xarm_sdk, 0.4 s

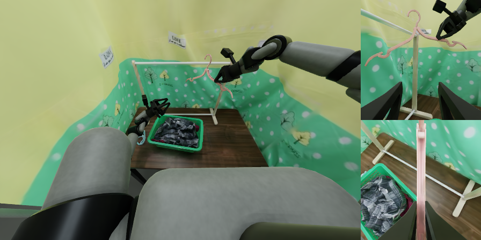R 587 -143 419, 56 46 -69, 54 -83 -13, 10. L 551 129 308, 34 -85 40, -93 -37 1, 44. Base. Camera 63 58 661, 69 -1 -72, -1 -100 0
right.set_servo_cartesian([586.7, -143.4, 418.7, -169.5, -45.6, 25.3])
right.set_gripper_position(92)
left.set_servo_cartesian([551.3, 129.4, 308.5, 1.1, -66.6, 110.6])
left.set_gripper_position(412)
base.move(0.0, 0.0, 0.0)

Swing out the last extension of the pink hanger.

right.set_servo_cartesian([590.4, -143.1, 415.2, -168.9, -45.2, 24.3])
right.set_gripper_position(0)
left.set_servo_cartesian([551.3, 129.3, 308.3, 1.2, -66.7, 110.5])
left.set_gripper_position(428)
